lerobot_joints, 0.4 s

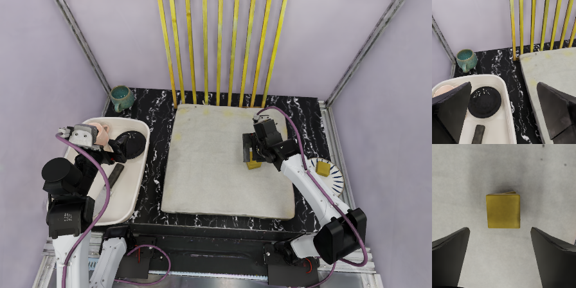R joints 26 86 75 -46 9 15, 330 -159 183, 56 10 -82, 15 -99 -2, 78. L joints 9 38 59 -22 16 4, 259 307 390, 99 -12 -2, -12 -99 -6, 87. Camera -88 -7 985, 49 1 -87, 5 -100 2
{"right_j1.pos": 26.3, "right_j2.pos": 86.0, "right_j3.pos": 75.4, "right_j4.pos": -45.9, "right_j5.pos": 9.0, "right_j6.pos": 15.4, "right_grip.pos": 90, "left_j1.pos": 8.9, "left_j2.pos": 38.2, "left_j3.pos": 58.5, "left_j4.pos": -22.1, "left_j5.pos": 16.2, "left_j6.pos": 3.6, "left_grip.pos": 100}

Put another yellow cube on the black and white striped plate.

{"right_j1.pos": 26.4, "right_j2.pos": 86.1, "right_j3.pos": 75.1, "right_j4.pos": -45.3, "right_j5.pos": 11.1, "right_j6.pos": 16.5, "right_grip.pos": 90, "left_j1.pos": 8.9, "left_j2.pos": 38.2, "left_j3.pos": 58.5, "left_j4.pos": -22.1, "left_j5.pos": 16.2, "left_j6.pos": 3.6, "left_grip.pos": 100}
